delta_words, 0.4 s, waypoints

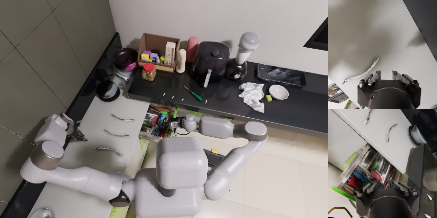R 20 1170 618, -51 73 44, -20 -60 77, 20. L -496 1126 453, 13 98 12, -65 0 76, 27. Camera 1268, 1 85 52, 100 -2 0

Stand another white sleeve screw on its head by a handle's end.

R right 108 up 27 away 44 tipaway 10 ccw 6 tipright 24 close 3 L right 0 open 1
